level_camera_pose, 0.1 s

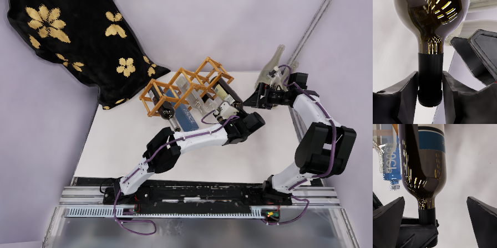R 270 679 489, -71 50 50, 69 65 32, 85. L 253 709 430, 25 50 83, 54 -78 31, 28. Camera 854, -3 87 49, 100 3 0
R568670372429550550569565532085 L563677358525550583554422531028

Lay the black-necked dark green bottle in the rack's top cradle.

R562669370423549541563571533085 L563676358524548584554421530000
